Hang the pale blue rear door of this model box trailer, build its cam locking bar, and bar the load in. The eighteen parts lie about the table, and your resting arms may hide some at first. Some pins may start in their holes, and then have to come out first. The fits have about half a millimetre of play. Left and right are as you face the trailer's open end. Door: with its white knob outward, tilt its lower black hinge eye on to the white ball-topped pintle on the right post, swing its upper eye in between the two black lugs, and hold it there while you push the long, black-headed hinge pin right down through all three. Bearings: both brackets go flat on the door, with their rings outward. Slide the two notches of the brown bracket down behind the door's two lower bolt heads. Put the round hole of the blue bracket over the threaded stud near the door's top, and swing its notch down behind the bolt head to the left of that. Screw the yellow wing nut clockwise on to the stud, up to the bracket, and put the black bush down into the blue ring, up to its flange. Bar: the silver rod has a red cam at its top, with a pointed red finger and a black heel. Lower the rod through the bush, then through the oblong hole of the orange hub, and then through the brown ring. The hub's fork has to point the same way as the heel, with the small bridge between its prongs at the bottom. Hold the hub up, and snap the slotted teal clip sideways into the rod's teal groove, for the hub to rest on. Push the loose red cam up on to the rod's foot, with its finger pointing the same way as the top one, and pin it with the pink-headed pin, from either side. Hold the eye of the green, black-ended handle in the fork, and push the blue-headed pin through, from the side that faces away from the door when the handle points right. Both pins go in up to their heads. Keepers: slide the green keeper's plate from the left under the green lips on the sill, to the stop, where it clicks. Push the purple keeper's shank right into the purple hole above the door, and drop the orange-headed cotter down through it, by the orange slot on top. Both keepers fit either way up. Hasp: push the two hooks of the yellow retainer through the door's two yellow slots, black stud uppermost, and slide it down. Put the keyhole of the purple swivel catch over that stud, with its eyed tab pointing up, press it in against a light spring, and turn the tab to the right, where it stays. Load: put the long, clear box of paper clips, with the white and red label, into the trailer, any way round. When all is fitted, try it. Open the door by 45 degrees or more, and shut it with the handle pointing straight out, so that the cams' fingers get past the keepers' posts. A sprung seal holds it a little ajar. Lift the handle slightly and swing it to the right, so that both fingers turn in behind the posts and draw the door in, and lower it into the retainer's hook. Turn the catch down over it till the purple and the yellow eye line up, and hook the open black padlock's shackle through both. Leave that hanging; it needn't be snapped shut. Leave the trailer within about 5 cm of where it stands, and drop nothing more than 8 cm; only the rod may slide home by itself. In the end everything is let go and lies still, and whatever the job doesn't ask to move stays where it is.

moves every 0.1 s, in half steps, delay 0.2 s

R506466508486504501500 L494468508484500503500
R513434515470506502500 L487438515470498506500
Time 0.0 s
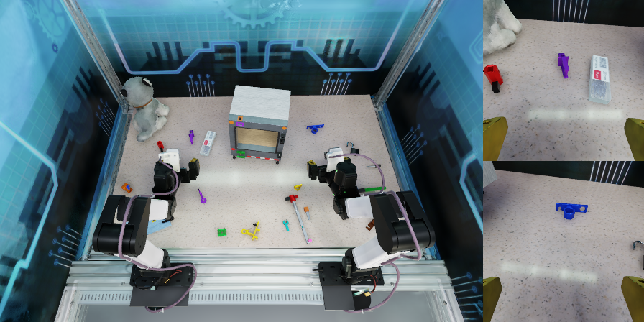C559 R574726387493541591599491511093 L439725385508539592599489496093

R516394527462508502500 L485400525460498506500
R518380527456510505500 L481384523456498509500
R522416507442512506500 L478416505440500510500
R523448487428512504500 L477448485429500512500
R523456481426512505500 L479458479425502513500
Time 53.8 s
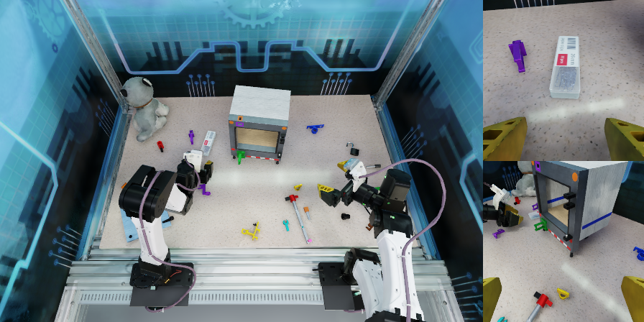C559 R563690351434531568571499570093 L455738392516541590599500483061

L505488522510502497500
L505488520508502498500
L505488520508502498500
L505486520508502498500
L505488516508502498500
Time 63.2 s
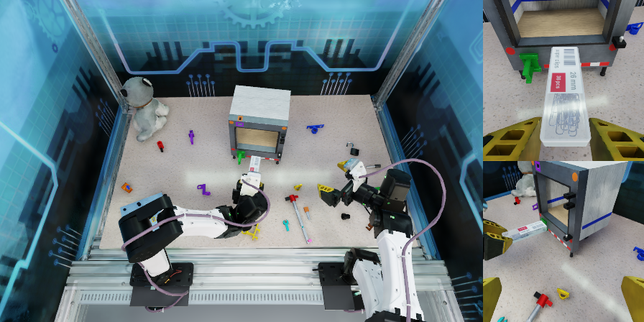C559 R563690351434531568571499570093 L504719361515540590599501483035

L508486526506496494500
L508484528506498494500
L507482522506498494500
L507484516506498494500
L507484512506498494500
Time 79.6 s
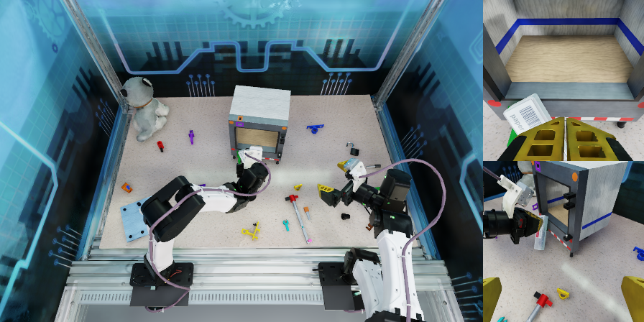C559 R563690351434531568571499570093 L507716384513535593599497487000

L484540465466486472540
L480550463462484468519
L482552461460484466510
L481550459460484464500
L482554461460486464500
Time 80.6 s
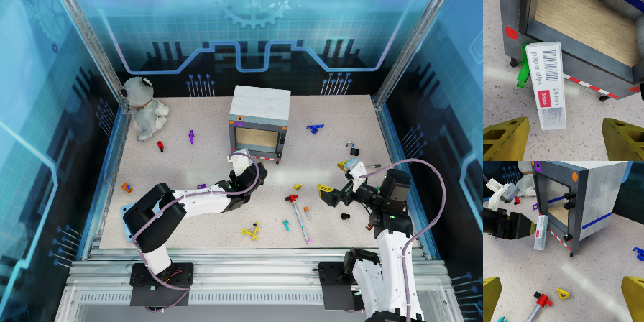C559 R563690351434531568571499570093 L504722374517557580592461509058

L488546503488498503500
L490548505490500505500
L494552506490500505500
L494552506490500505500
L496550506492500504500
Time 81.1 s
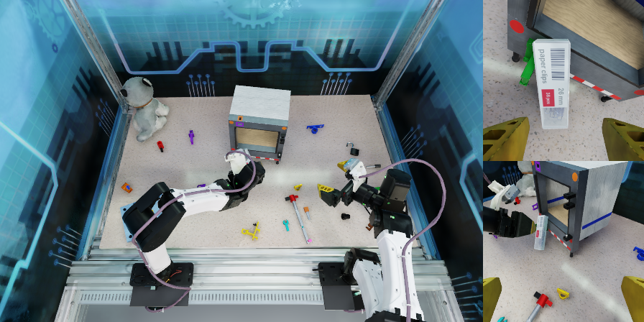C559 R563690351434531568571499570093 L503723375518559579590457512058

L498542504492500504500
L498538504494500504500
L498536504494500502500
L498536504494500502500
L498530504
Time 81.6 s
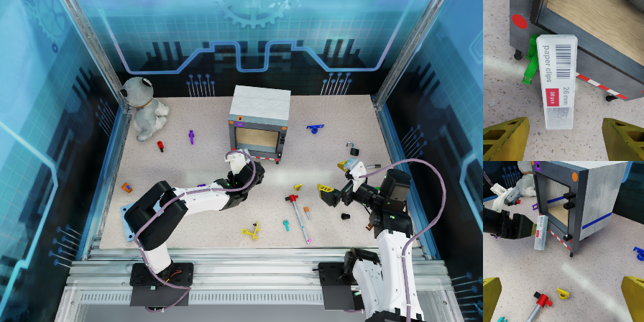C559 R563690351434531568571499570093 L502726375517561577590459513058

L500516502
L502504502
hold
hold
hold
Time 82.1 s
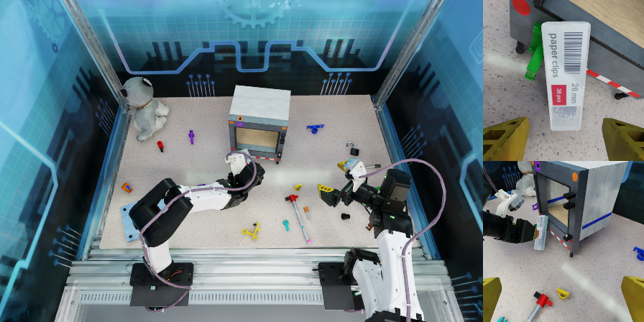C559 R563690351434531568571499570093 L502729376517563576590460514058

L498504498
L498504498
L498502498
L498502498
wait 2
L500510508
L503520518
L506524526
L510518529
L516500529
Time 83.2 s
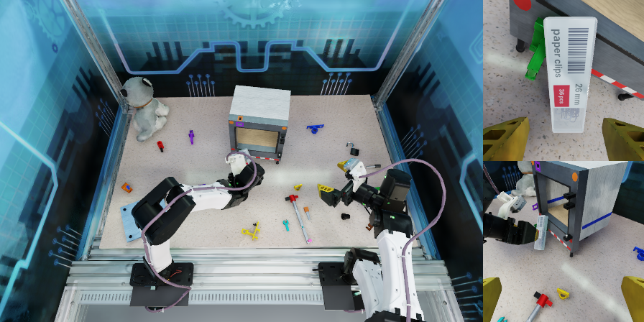C559 R563690351434531568571499570093 L501734377515564575591461515058

L518490529506504496500
L518488527506504496500
L515490523506504498500
L513494521504504500500
L513496521504506502500
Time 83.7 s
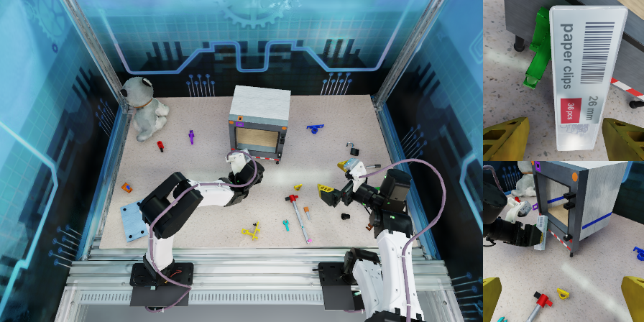C559 R563690351434531568571499570093 L502736380515564575590460516058

L513494521504506502500
L511492517506504502500
L511488513506504502500
L511486509504504502500
L511486509504504502500
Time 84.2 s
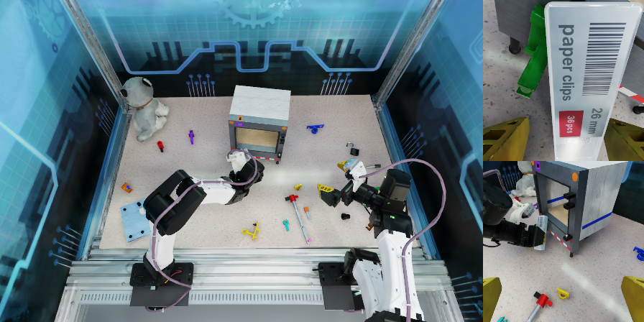C559 R563690351434531568571499570093 L503738382516564575590459516058

L509486509504504502500
L508488507504504502500
L506490506
L504494504
L502496504
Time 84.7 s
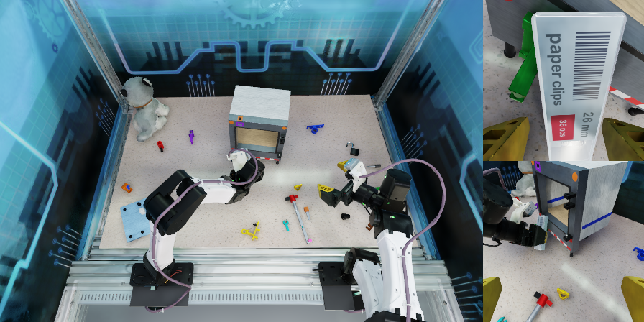C559 R563690351434531568571499570093 L504737383516563576590459515058

hold
hold
hold
hold
hold
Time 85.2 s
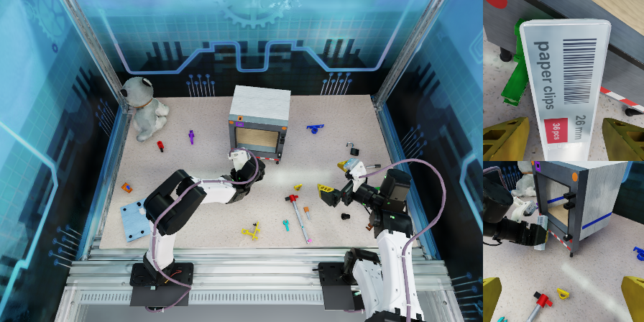C559 R563690351434531568571499570093 L504736384517563576590460514058

L500502500500500500494
L500500500500500500494
L500500500500500500488
L500500500500500500488
L500500500500500500488
L500500500500500500488
L500500500500500500488
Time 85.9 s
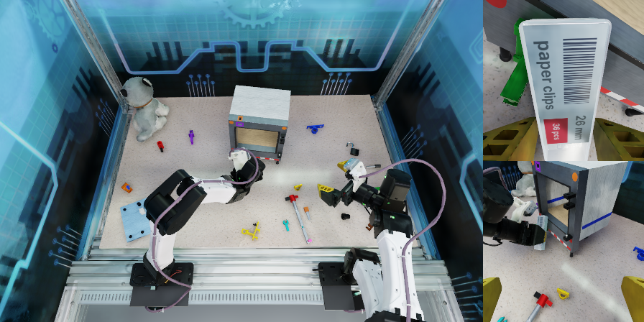C559 R563690351434531568571499570093 L504736384517563576590460514041

L500500498500500500488
L500500498500500500494
L500500500500500500494
L500500500500500500494
L500500500500500500504
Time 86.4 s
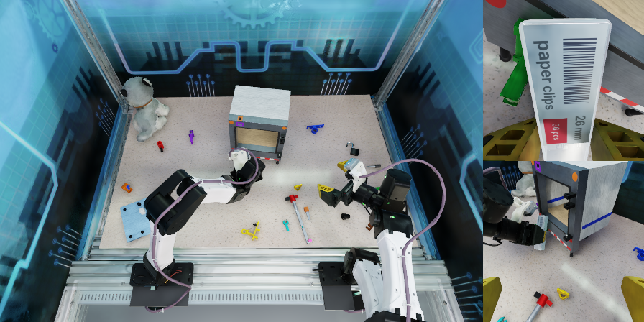C559 R563690351434531568571499570093 L504736384517563576590460514035

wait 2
L503490486
L506480472
L506472462498502500500
L499462454
L486458435486502505500
L471458420476502507500
L454468409463502512500
L446484399453504517500
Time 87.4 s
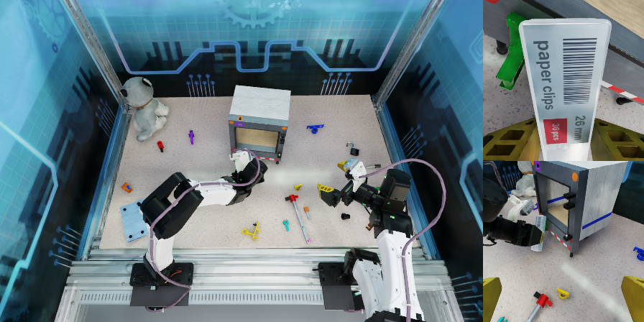C559 R563690351434531568571499570093 L505731378518565574591461512036

L443494391445506521500
L445492389443506522500
L447486387443506520500
L443482385443506520500
L439484392441506520500
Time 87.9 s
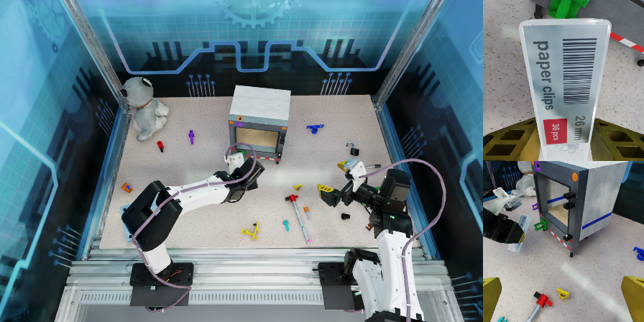C559 R563690351434531568571499570093 L497729364512584552595475517036

L438488398439506520500
L437498424439506518500
L431506450437506518500
L433524486441506518500
L440544508443506516500
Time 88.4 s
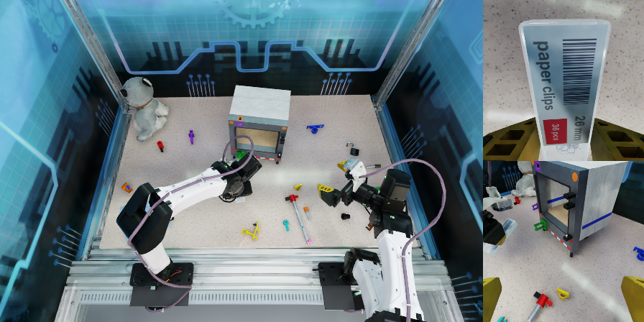C559 R563690351434531568571499570093 L492727354508596527597486519036

L449550511447508513500
L461532492459508511500
L473528480466508508500
L478526471470508506500
L480534475472506506500
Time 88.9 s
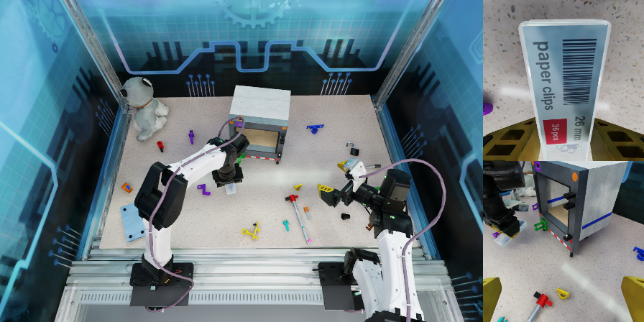C559 R563690351434531568571499570093 L484734364504600505597495522036

L478528473476504507500
L480524471480502507500
L486518469484502505500
L488520471486502505500
L488524471486502505500
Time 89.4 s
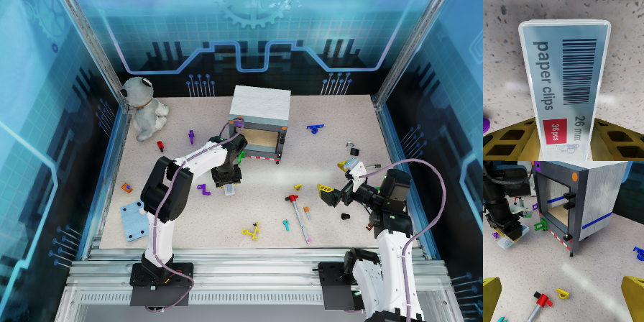C559 R563690351434531568571499570093 L483739365503600499598497520036

L486528471486500505500
L486530467486500505500
L484532465484500507500
L482528463484500507500
L484524463484500507500
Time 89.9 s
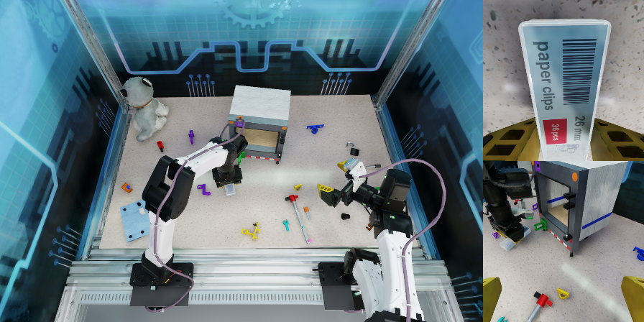C559 R563690351434531568571499570093 L484741366504600499598496519036

L482518463484500507500
L484516463484500507500
L482516463484500507500
L482514463484500507500
L484514465486500507500
L484512467486500507500
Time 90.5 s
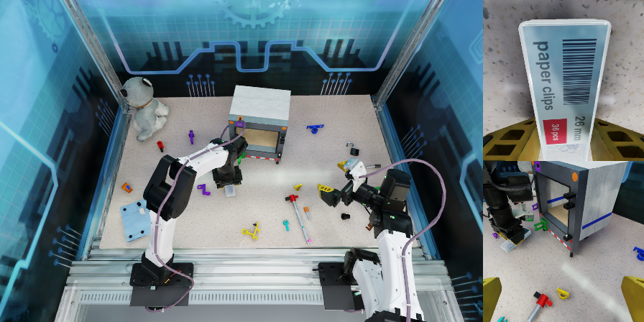C559 R563690351434531568571499570093 L484743365504600499598496519036

L484508471488500507500
L484506475490500507500
L487504481492500506500
L487504481492500506500
L489504483492500506500
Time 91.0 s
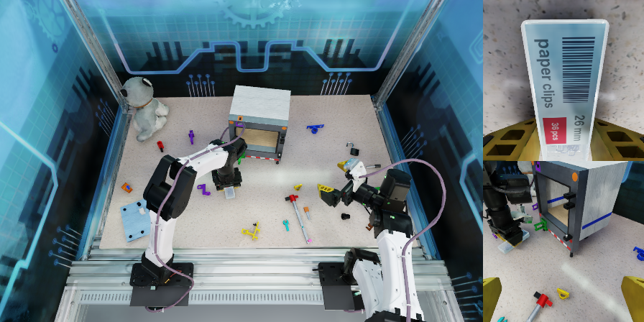C559 R563690351434531568571499570093 L483744363504600495598497519035

L489504483492500504500
L489504483492500504500
L489504483494500504500
L489504483494500504500
L489504485494500504500
L489504485494500504500
L491504487494500504500
L491504487494500504500
L491504487494500504500
L491504487494500504500
L491504487494500504500
L491504487494500504500
L491504487494500504500
L491504487494500504500
L491504487494500504500
L494502492496500502518
L498500496498500500518
L502500504502500500512
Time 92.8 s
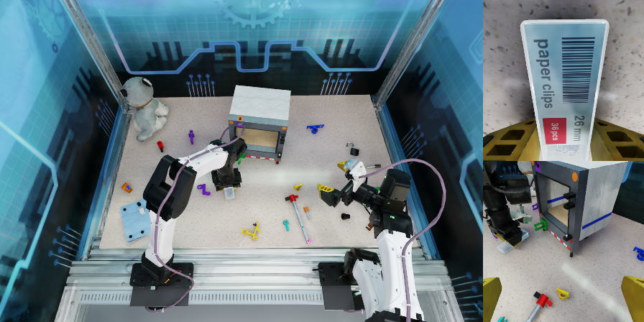C559 R563690351434531568571499570093 L483744362504600495598498519038

L500500500500500500500
L500500500
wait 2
L504480498502502500506
L504460494502502500506
L507450478516502505507
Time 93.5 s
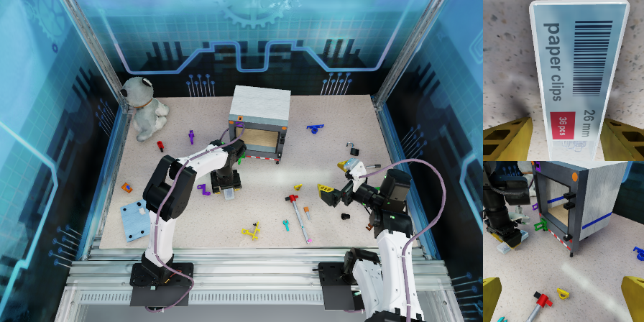C559 R563690351434531568571499570093 L482744361502600492598500519053

L514442469535500508500
L522436465553502511500
L531434478567498508500
L538434500576494501500
L541434510582492499500
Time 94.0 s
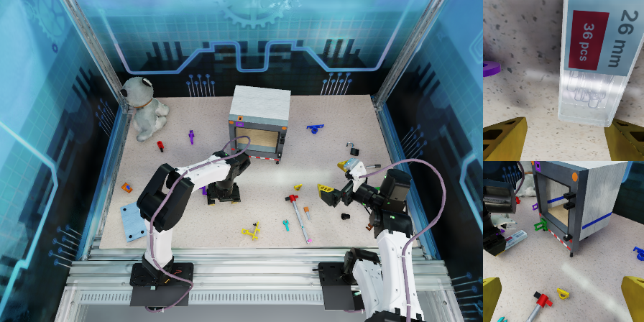C559 R563690351434531568571499570093 L478741344487599495598514512061

L545434509582490497500
L547432507584490493500
L546432503582490491500
L546430499581488489500
L548430495579490489500
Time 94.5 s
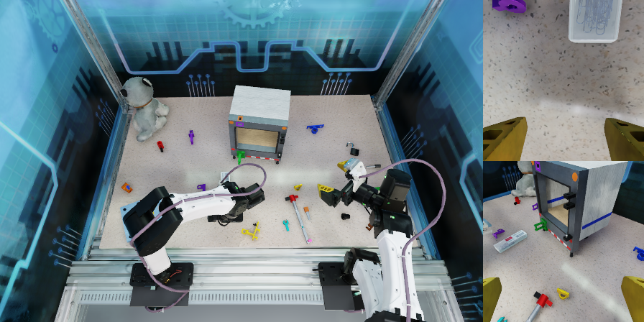C559 R563690351434531568571499570093 L478737334475593525597523511061

L539428486577490489500
L529436490575490489500
L524446495573490489500
L521462517571492488500
L524470531571496484500
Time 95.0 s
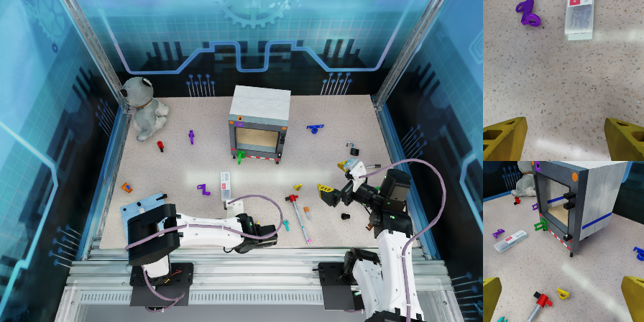C559 R563690351434531568571499570093 L483731325471574561596523517061

L525478557571502476500
L533484574568506470500
L543490582564510464500
L557492579556510459500
L561488572550510461500
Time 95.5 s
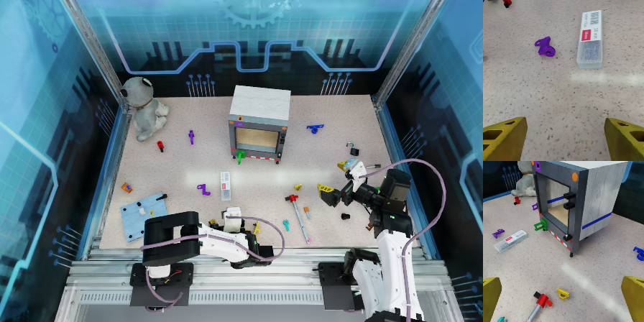C559 R563690351434531568571499570093 L479734331471550582595521521061

L562480558542510463500
L559478550534508468500
L555476545528506470500
L551474541524502472500
L544476539520500473500
